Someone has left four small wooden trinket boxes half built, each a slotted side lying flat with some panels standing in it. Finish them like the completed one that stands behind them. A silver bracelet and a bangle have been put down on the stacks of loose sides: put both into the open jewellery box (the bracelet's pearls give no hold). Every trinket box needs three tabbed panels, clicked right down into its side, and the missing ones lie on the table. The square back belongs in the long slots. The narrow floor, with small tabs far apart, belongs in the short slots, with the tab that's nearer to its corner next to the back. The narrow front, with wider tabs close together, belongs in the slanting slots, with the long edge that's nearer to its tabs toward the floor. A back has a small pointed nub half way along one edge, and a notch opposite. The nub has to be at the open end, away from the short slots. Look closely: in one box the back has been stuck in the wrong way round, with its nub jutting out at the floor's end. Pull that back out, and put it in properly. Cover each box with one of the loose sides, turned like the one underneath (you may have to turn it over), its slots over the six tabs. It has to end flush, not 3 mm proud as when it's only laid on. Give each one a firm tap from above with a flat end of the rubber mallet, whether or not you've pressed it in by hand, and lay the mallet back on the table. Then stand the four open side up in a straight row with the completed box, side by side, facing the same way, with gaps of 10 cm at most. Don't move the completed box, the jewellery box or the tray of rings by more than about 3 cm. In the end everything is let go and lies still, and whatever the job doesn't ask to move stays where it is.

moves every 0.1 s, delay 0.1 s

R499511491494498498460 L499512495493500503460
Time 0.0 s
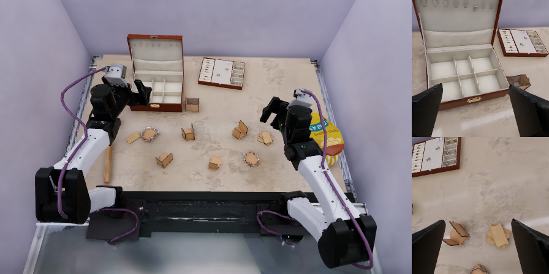C562 R570690381506538592596523484087 L443683405528517595595484474088

R497522482488496495460 L497524491487501507460
R492537465478492491460 L495537482476502514460
R489547451471488488477 L493542476469504519476
R484550442467485486481 L492539471464508524480
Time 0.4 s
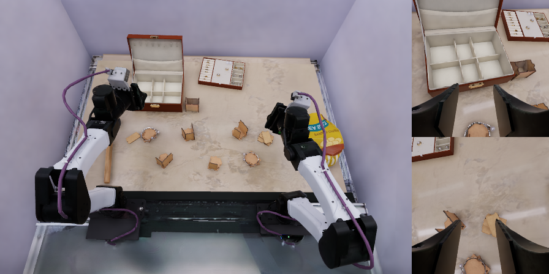C562 R569697376505549587597518485040 L443692401527532591596486476041

R483550439466483485491 L492539467460511527490
R483542448471484486500 L493542463457516528500
R484534459476486488500 L492543460454519529500
R489528477486491491500 L492540462455522528500
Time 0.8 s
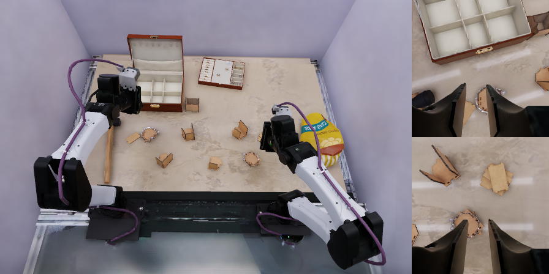C562 R561711359497573568600505499027 L440702395523567571595499470027

R493523491494494495500 L492536464456524526500
R498518499499498497500 L495530473462523521500
R501518501 L496525480468521517500
R501513502501500498500 L499523489478516511500
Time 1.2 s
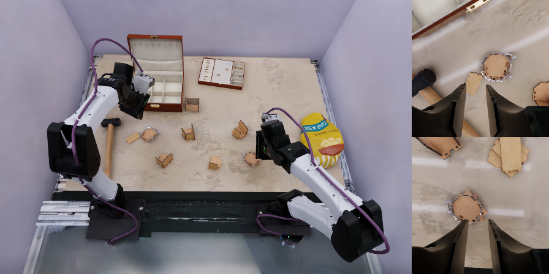C562 R559719354496581559600500506027 L439714389515593534587504450027

R501509502501500498500 L501523497486512507500
R501504503 L502519499494507504500
R501501503 L503514502498504502500
R501500503 L504508501
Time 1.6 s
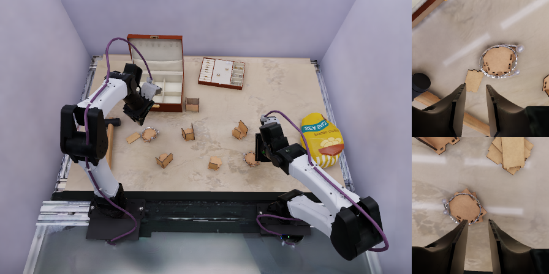C562 R559723353497581558600500506027 L438723388511598517581501442027

R501500503 L503507498499502501500
R501499503 L503507496
R501499503 L503504497
R501500502 L503503497
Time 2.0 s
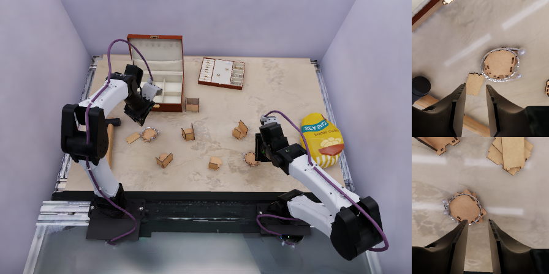C562 R559722354496581559600500506027 L438724388511598518581502441027

R501500502 L503502497
L503502497
L502501497
L501501498
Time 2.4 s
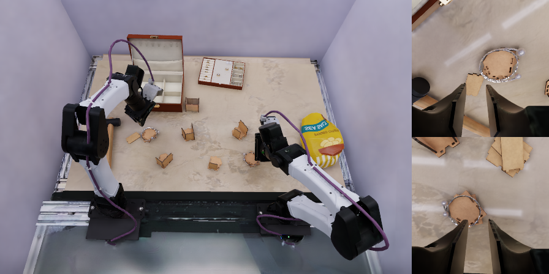C562 R559723354497580559600499506027 L439725388511598517581502441027

L500501498
L499500498
hold
hold
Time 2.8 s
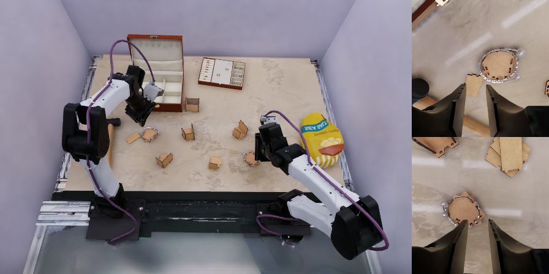C562 R559723354498580560600498506027 L439725388510598517580502440027

hold
hold
hold
hold
hold
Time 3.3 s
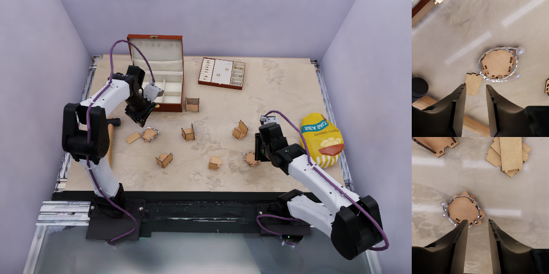C562 R559723354498580560600498506027 L439725387510598516580502440027

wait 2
R498504504502500501500 L503506505503500499500
R496508508504500502500 L505513508504499499500
R496515506503500501500 L506520506504500499500
R497517504 L506523504
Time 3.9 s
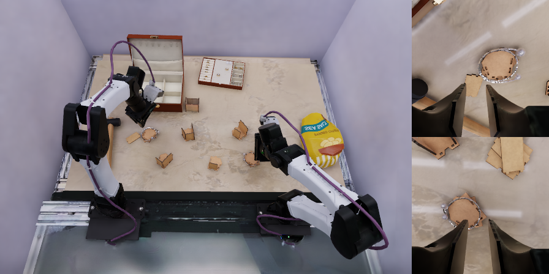C562 R559724355497580560600499506027 L439726387510598517580502440027

R498515503 L506522503502500499500
R499510503 L505517504
R500508503502501501500 L504514505
R500507502 L503513504502499499500
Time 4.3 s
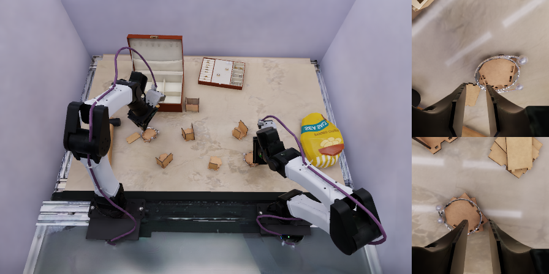C562 R559730354497580560600498507027 L440732387510598516579502439027

R501508501500501500500 L503513502
R501508500 L503513502500499500500
R501507500 L502513501
R502507499500501500500 L502512501
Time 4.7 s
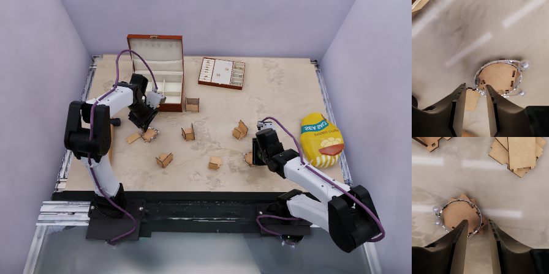C562 R559732354497580560600498507027 L440735386510598516579502439027

R501505500 L502509501
R501503500 L502506502
L502505503
L502504503
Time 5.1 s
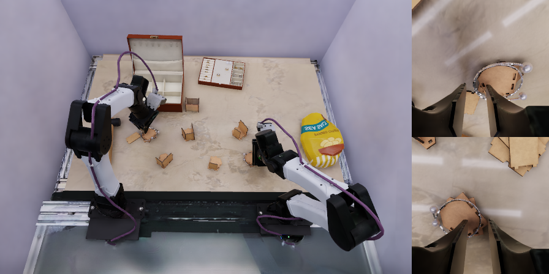C562 R559733354498581559600498507027 L440736386510598516579502439027

L502504502
L502504501
L501503500
hold
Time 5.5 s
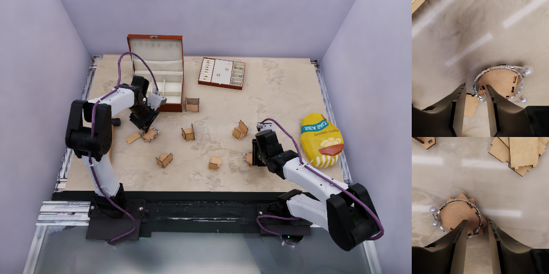C562 R559734354498580559600498507027 L440737386510598517579502439027

hold
R500499501500500500474 L501501501500499499474
R500499501500500500474 L501500501500499499474
R500500501500500500484 L500500501500500500483
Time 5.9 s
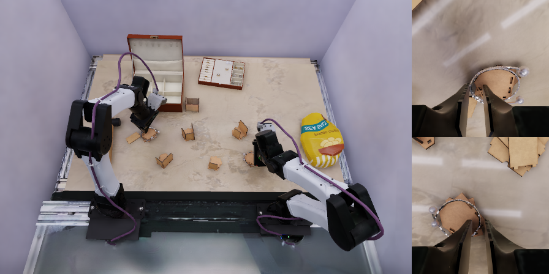C562 R559734354498580560600498507010 L441737386512598516580500440011

L496500503
L496500503
L496500503
L496500503
L497500503
L498500503
L498500503
L498500503
L498500503
L498500503
L498500503
R502494496498500500499 L497493498499501501497
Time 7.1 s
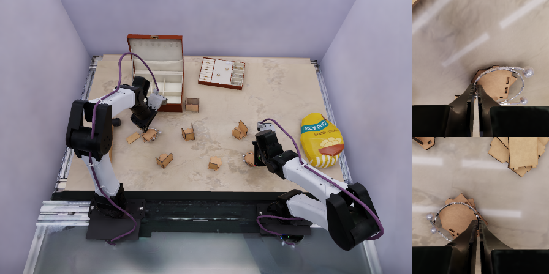C562 R559734354498580560600498506003 L442737386512598516580500440004

R503490492496500499499 L496485493496501502497
R503483494497500499499 L496470491496501502497
R501478496 L496457488495501502497
R498476502501500501499 L498443498499507501497
R497478504503500502499 L497433507503512501497
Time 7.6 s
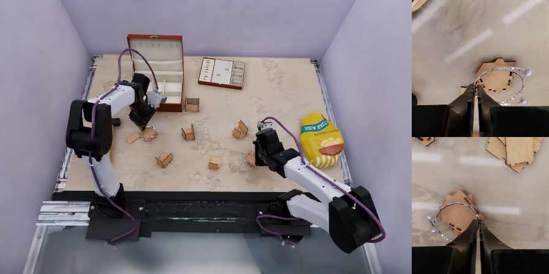C562 R559731353499582558600497507003 L440733386508599514579502439004

R498485502 L496433535513525504497
R499489501 L494439557521536508497
R499491501 L492449568523542512497
R499491501 L491459573522544516497
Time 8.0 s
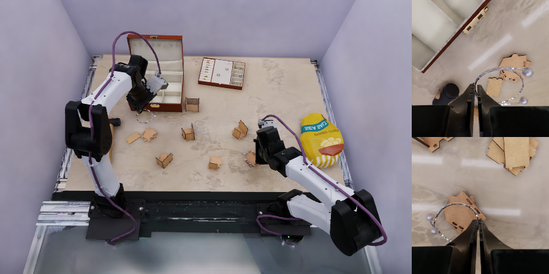C562 R559728354498581559600497507002 L439716400507596527564517425004

R499491502 L491469572520540518497
R499491502 L492471570520537518497
R499492502 L495477559518528513497
R499494501 L498482550517521509497
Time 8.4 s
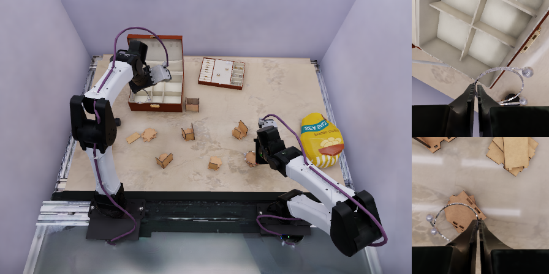C562 R559727354498580559600498506002 L437709422504591542528539413004

R499498500 L501498532512512503497
L503511519508506500497
L504519508504502498497
L503526501501501497497
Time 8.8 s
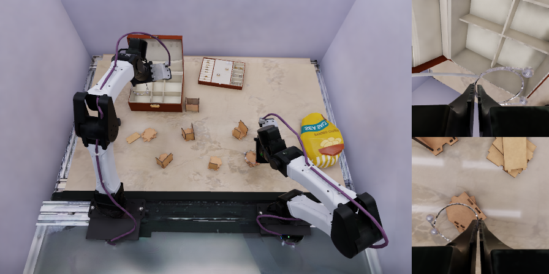C562 R559726354498580560600498506002 L436710432505586551515550415004

L503526499501501497497
L503524500501501497497
L503519500501501497497
L503515500501501497497
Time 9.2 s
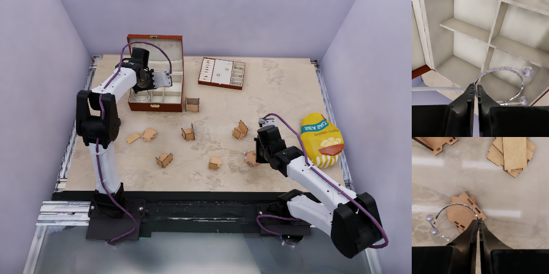C562 R559726354498580560600498506002 L436720431504587550514549414004

L503511498500501497497
L503508496499500497497
L503504497499500497497
L503501497499500497497
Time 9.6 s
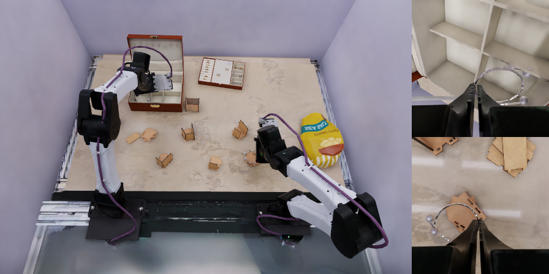C562 R559726354498580560600498506002 L436724431504587550514549414004

L503500497499501497497
L503500496500501497497
L503500496499501497497
L503499496499500497497
L502496498
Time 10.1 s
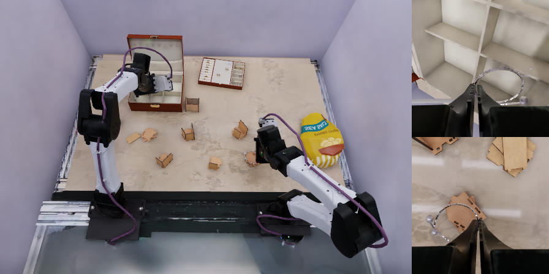C562 R559726354498580560600498506002 L436726430504587549514548414004

L502496498
L502496498
L502496498
L502496498
L501496499
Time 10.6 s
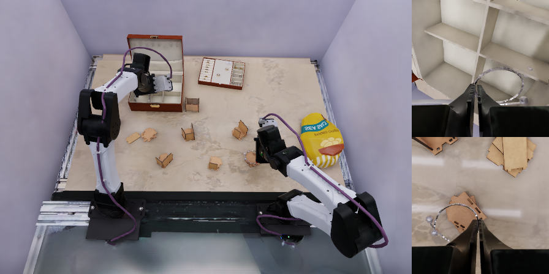C562 R559726354498580560600498506002 L436726430505587549514548413004

L501495499
L500495500
L500494501
L500494502
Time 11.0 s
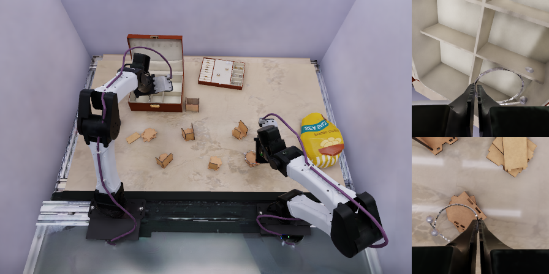C562 R559726354498580560600498506002 L437726429506588548515546413004

L500494502
L500494502
L500495502
L500496502
L500498502
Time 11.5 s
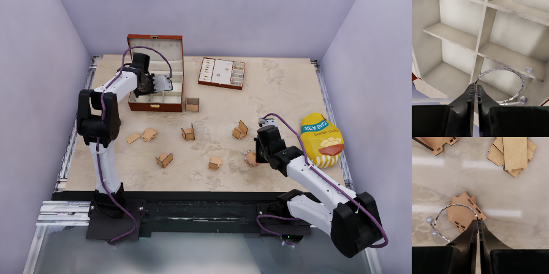C562 R559726354498580560600498506002 L437725429506587548515547413004

hold
hold
L500500501501500500514
L500500501501500500510
L500500501501500500508
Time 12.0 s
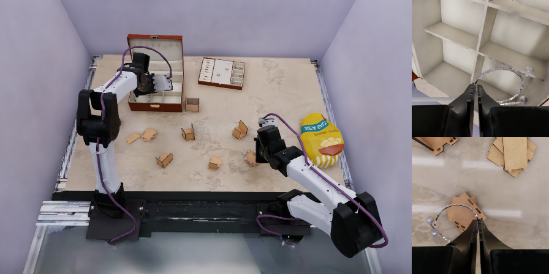C562 R559726354498580560600498506002 L437725429506587548515547413009

hold
hold
hold
hold
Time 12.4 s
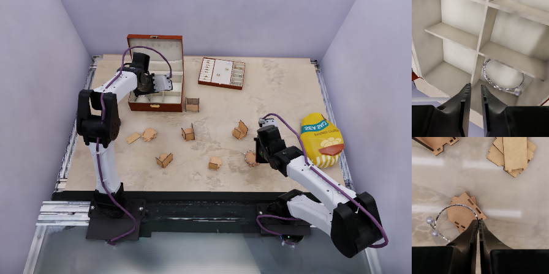C562 R559726354498580560600498506002 L437725430506587549515547413014

hold
R501501498499500499499 L500501499
R502502497 L499503497498500501500
R504495494497500498499 L499497493496500501500
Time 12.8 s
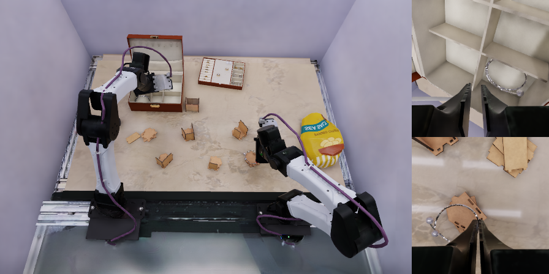C562 R559726354498580560600498506002 L437724430506587550515548414014

R506488491495500497499 L498491490495500501500
R499469500498497496499 L498478489495499500500
R491454508501494496499 L499463491496498499500
R470456528506487495499 L501461483496491495500
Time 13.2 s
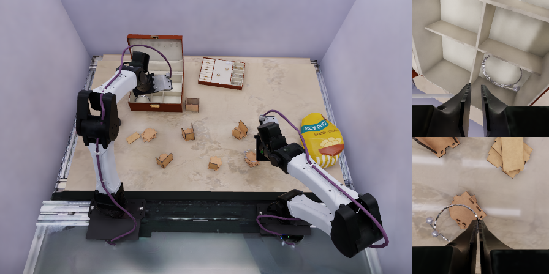C562 R558720355497580560600498507002 L436722429506588547515546413014

R453467542509481492499 L502467471495485491500
R444486547508477487499 L503482444490476487500
R441490551509475486499 L505492424486470484500
R442485553511475487499 L506501407482466483500
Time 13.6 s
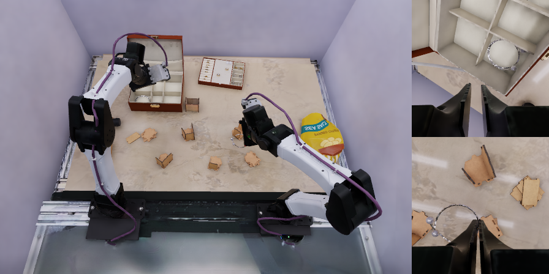C562 R543711367489578562597493525002 L436709423506587550532546417014

R440478557513475488499 L507503402480464482500
R440479556514475487499 L510502402480464483500
R439483553513474486499 L512502402480463484500
R440486551513474486499 L511502402480464486500
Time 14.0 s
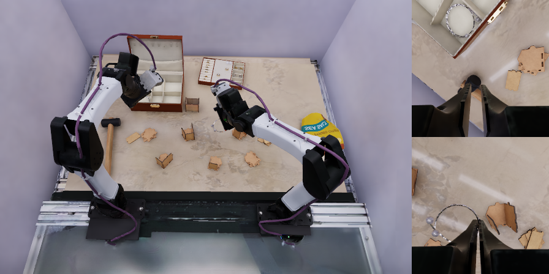C562 R523708384481574565587482546002 L435705397505590542564529429014

R440486551513474486499 L510502402479464487500
R439486551513474486499 L509503410481467489500
R438486549512474486499 L507503419482471491500
R439488546511474487499 L506505434484477494500
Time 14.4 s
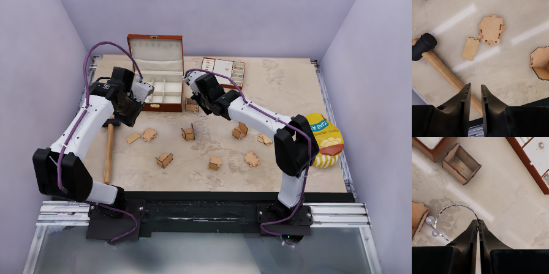C562 R503704402474569568572467561002 L437701371506593536587513452014

R442490542510475486499 L505506446485482495500
R450495535508478487499 L504508459486488497500
R455498530507480487499 L504509467488492499500
R464499522506484489499 L504509475490496500500
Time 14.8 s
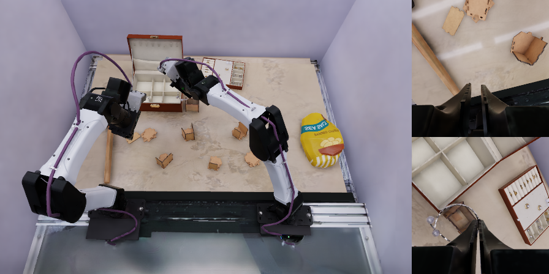C562 R484700418465562570556455569002 L438700358506594532595505468014

R469499518505486490499 L503509480491498501500
R475503514505489493499 L501509485491499501500
R477507513506491496499 L501510487491500502500
R484519507504494497499 L501510488491501502500
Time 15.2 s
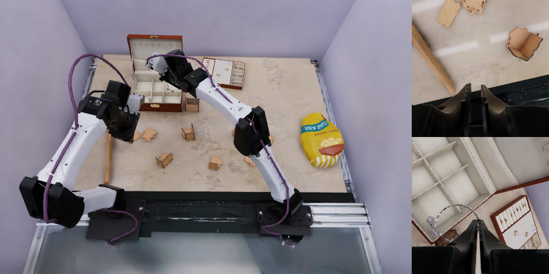C562 R474698427460558571547447570002 L438699355506595532596503472014

R488525503503496499499 L501510489492502502500
R491527501503497500499 L501510489492502502500
R494531499502497499499 L500509491492502502500
R495528497502497499499 L500507494494501501500
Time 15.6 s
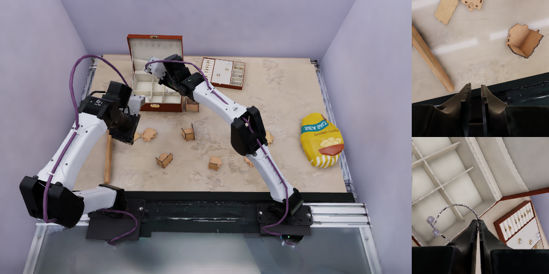C562 R472707429460559570545446571002 L438700354506596529596503471013

R495520498503497500499 L500505497496501501500
R495517498503497500499
R496515497502497500499
R497511496502497499499
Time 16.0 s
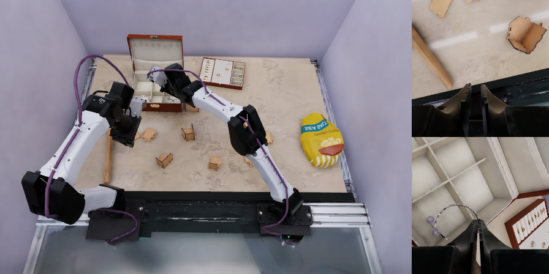C562 R472716429460560570544446572002 L438702352505597524596502471014

R498510495501497499499
R499508494500497498499
R499504495500498498499
R499501496501498498499
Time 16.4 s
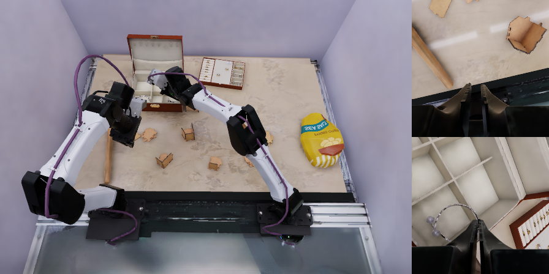C562 R472719428459560569544446572002 L438702352505597524596502471014

R499501496501498498499
R499501496501498498499
R499501496501498498499
R499501496
R499499497
R500496499
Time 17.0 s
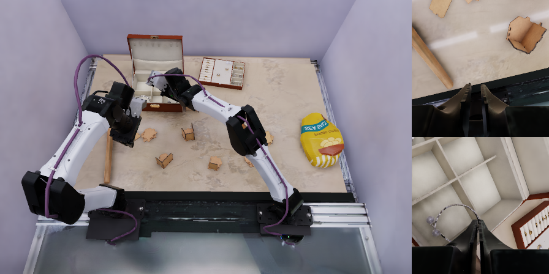C562 R472721427459560568542446573002 L438702352505597524596502471013

R500493501
R501493501
R501493501
R500493501
